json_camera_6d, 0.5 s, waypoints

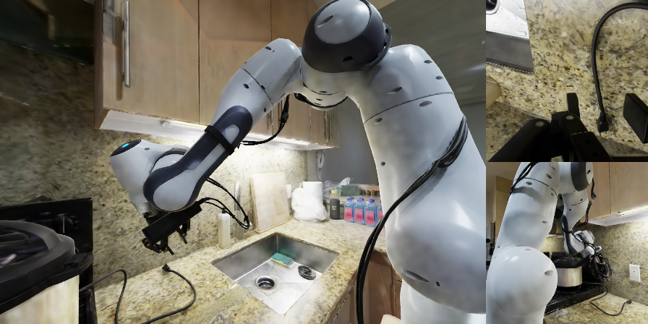R -206 262 542, 14 86 49, -67 45 -59, 37. Camera 441, -1 -100 2
{"arm": {"position": [-0.206, 0.262, 0.542], "rotation": [0.727, 0.246, -0.641, -0.672, 0.446, -0.591], "gripper": 0.037}}

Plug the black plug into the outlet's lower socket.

{"arm": {"position": [-0.339, 0.375, 0.682], "rotation": [0.833, 0.279, -0.477, -0.541, 0.590, -0.599], "gripper": 0.037}}
